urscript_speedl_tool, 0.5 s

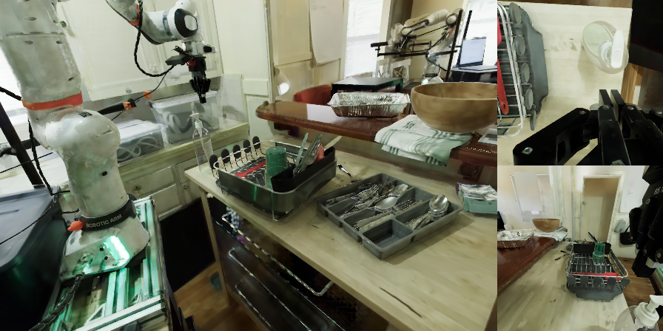R -212 175 1035, -1 100 -4, -67 2 75, 4. Camera 496, -5 43 90, 99 11 0

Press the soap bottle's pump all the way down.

speedl(in_tool([0.000, 0.018, 0.008, 0.00, -0.03, 0.03]), a=5)
rq_move(206)
